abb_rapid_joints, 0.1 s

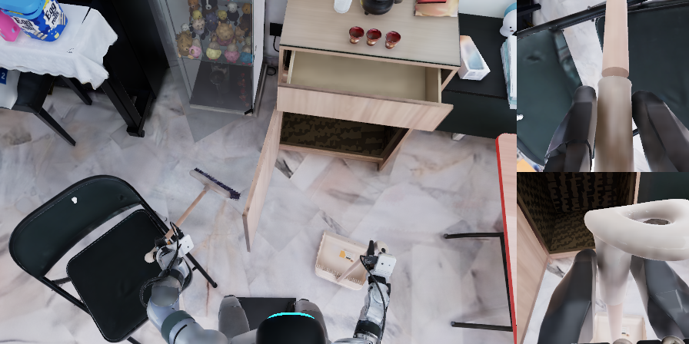R joints 3 -14 -21 22 15 -6 14, 283 -316 736, 91 -22 -36, -23 -97 0, 22. L joints -42 51 -80 44 -20 30 -3, 295 367 685, 41 47 -78, -73 -34 -59, 22. Camera 75 39 1869, 37 1 -93, 0 -100 -1
T_ROB_R: MoveAbsJ [2.6,-13.6,-21.1,22.0,14.9,-6.2,13.8], vmax, fine, tool0;
T_ROB_R: g_MoveTo 22.0;
T_ROB_L: MoveAbsJ [-42.5,51.0,-79.6,44.4,-19.7,30.4,-2.6], vmax, fine, tool0;
T_ROB_L: g_MoveTo 21.8;

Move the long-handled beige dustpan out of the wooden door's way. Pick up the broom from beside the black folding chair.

T_ROB_R: MoveAbsJ [4.4,-13.5,-22.9,20.9,16.1,-6.0,12.7], vmax, fine, tool0;
T_ROB_R: g_MoveTo 0.0;
T_ROB_L: g_MoveTo 0.0;
